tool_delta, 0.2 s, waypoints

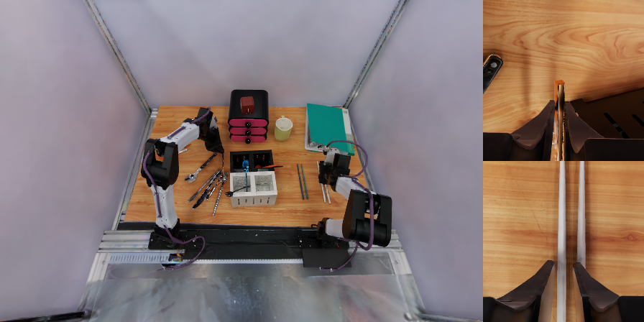R 360 918 466, 0 75 66, 100 0 0, 15. L -116 876 594, 38 88 28, 91 -41 7, 7. Camera 943, -2 86 52, 100 2 0

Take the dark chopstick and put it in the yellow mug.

R520490477500499500499 L507509455494494490493
